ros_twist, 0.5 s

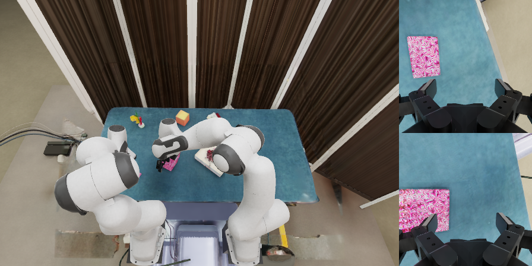R 346 192 76, -30 14 -95, -87 37 33, 85. L 280 430 108, -28 17 -94, -86 40 33, 85. Camera -199 12 1251, 55 -2 -83, 1 -100 3

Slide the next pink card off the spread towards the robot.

right_twist: {linear: {x: 0.001, y: 0.013, z: -0.018}, angular: {x: 0.01, y: 0.02, z: -0.01}}
right_gripper: {position: 0.085}
left_twist: {linear: {x: 0.006, y: 0.010, z: 0.021}, angular: {x: 0.00, y: 0.01, z: 0.00}}
left_gripper: {position: 0.085}
